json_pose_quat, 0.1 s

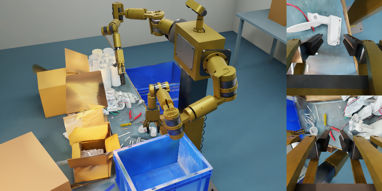R 376 -208 200, 6 57 -82, 1 -82 -57, 23. L 293 157 36, -12 -18 -98, -95 31 6, 51. Camera 862 1537 1330, -28 -78 -56, -94 34 0
{"right": {"position": [0.376, -0.208, 0.200], "rotation": [0.298, -0.954, 0.002, -0.029], "gripper": 0.023}, "left": {"position": [0.293, 0.157, 0.036], "rotation": [0.101, 0.588, -0.802, 0.040], "gripper": 0.051}}

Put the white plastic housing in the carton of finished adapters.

{"right": {"rotation": [0.298, -0.954, 0.003, -0.029], "gripper": 0.024}, "left": {"position": [0.291, 0.155, 0.028], "rotation": [0.100, 0.588, -0.802, 0.036], "gripper": 0.052}}
